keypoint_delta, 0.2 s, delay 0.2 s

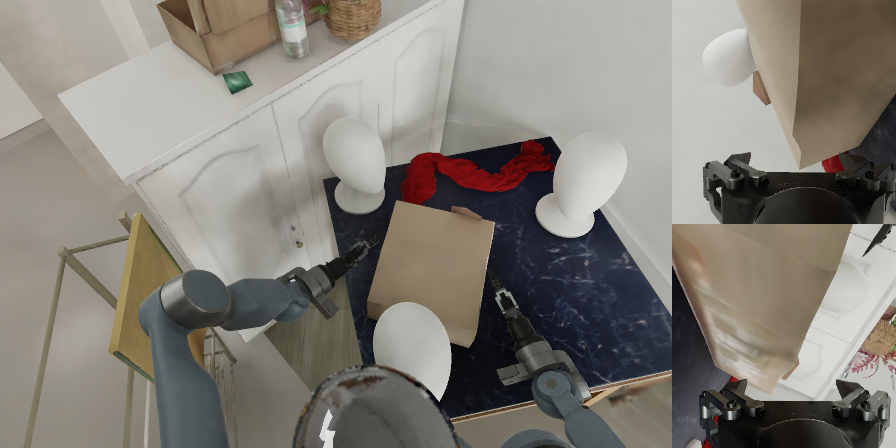R 312 994 519, -24 4 97, -39 -92 -6, 96. L 36 993 641, 76 13 64, -32 93 19, 96. Camera 1117, -6 82 58, 100 8 0

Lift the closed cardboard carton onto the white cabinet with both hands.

R480498507497495500501503499 L520500494501496498498504500
